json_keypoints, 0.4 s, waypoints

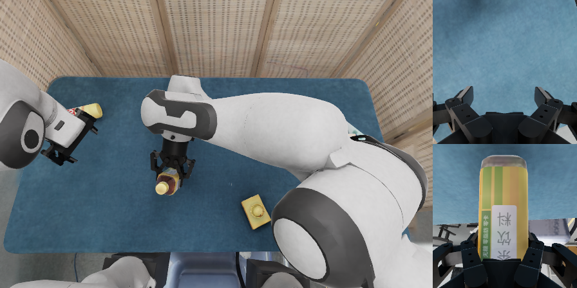R 310 142 127, -74 13 -67, -13 -99 -5, 55. L 365 371 247, 0 0 -100, -93 36 0, 85. Camera 175 -10 863, 35 2 -94, 9 -100 1
{"right": {"points": [398.4, 126.3, 207.3, 314.9, 178.6, 129.3, 305.3, 104.6, 125.6]}, "left": {"points": [365.1, 370.7, 367.3, 316.0, 389.9, 247.3, 413.9, 351.8, 247.2]}}

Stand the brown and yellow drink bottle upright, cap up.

{"right": {"points": [452.2, 98.8, 163.3, 344.3, 139.4, 125.8, 337.2, 105.1, 125.5]}, "left": {"points": [365.3, 370.9, 367.1, 316.5, 390.0, 247.1, 414.0, 352.1, 247.0]}}
